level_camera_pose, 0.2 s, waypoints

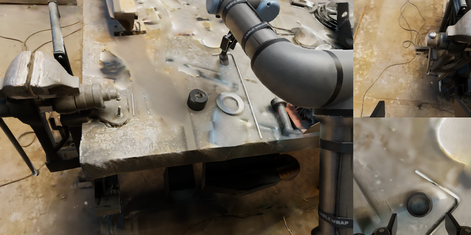R 315 650 847, 0 100 0, 66 0 75, 65. L -454 337 169, -16 88 45, 95 0 33, 88. Camera 712, 12 80 58, 99 -15 0
R579663462500600500566500575065 L387584292484588545595500533088

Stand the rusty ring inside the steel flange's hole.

R579664462500600500566500575066
